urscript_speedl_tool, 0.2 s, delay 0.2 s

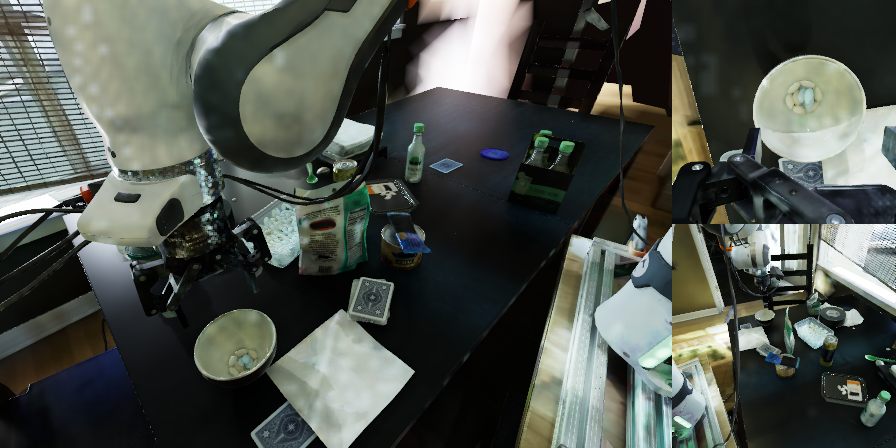R -160 331 284, 1 100 0, 81 -1 59, 88. Camera 467, -2 58 81, 100 3 0

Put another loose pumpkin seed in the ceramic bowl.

speedl(in_tool([0.000, 0.002, 0.002, 0.00, 0.00, 0.00]), a=5)
rq_move(1)
